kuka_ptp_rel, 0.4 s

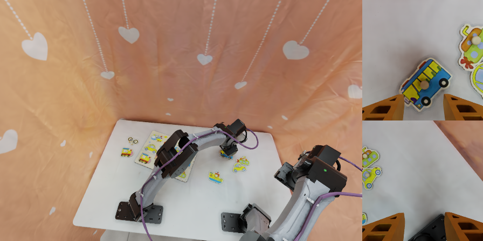R joints -40 52 64 -81 0 0, 128 -338 211, 27 -23 -93, -65 -76 0, 34. L joints -50 125 101 -40 3 7, 328 -178 68, 24 -36 -90, -85 -53 -1, 33. Camera -109 62 811, 63 3 -78, 9 -100 3

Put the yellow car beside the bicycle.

R: GRIP(33.8)
L: PTP_REL {A1 -5.31, A2 2.42, A3 3.34, A4 -0.87, A5 1.64, A6 3.52}
L: GRIP(33.6)
